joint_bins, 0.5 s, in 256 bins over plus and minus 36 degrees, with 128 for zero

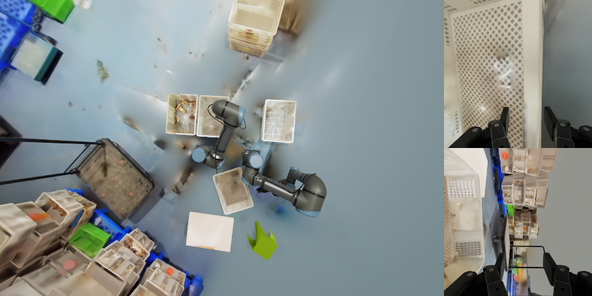R joints -194 -143 -118 -98 54 89, -326 -340 363, -40 92 0, 0 0 100, 56. L joints -109 -153 -113 -14 112 -22, 429 48 135, -1 40 -92, 2 -92 -40, 50. Camera 85 6 1641, -1 4 -100, 9 -100 -4

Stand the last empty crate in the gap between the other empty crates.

128 128 128 128 128 128 163 117 170 122 87 126 116 144
